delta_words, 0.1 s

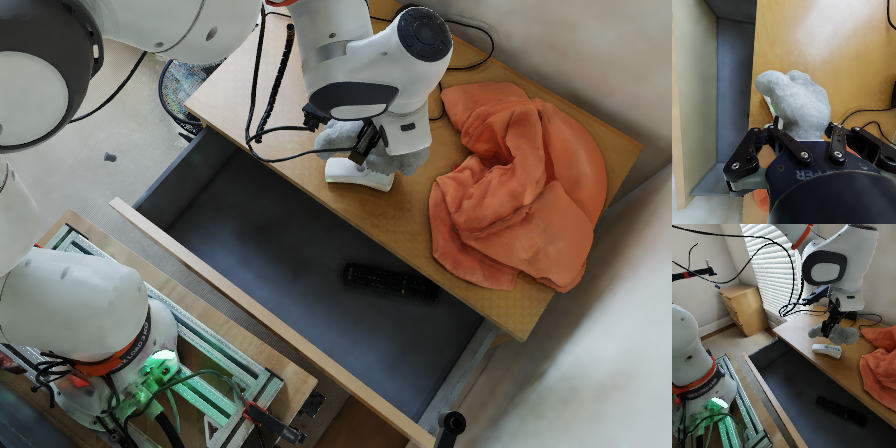R 57 831 453, -13 98 15, 49 -7 87, 73. Camera 938, 0 94 33, 100 0 0

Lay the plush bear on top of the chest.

R left 16 down 12 away 81 tipaway 2 cw 3 tipright 3 close 40
